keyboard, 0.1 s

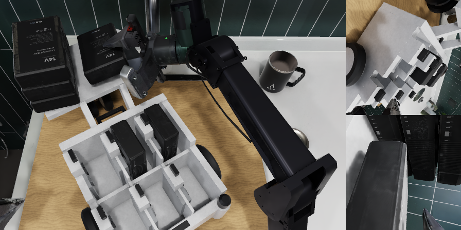R -102 470 428, -91 36 18, -34 -93 13, 59. L -233 484 121, 39 71 58, 8 -66 75, 0. Camera 753, 3 86 52, 100 -4 0

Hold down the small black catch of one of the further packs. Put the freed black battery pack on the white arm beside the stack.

R> d5 f5 s1 k1 l1 x1
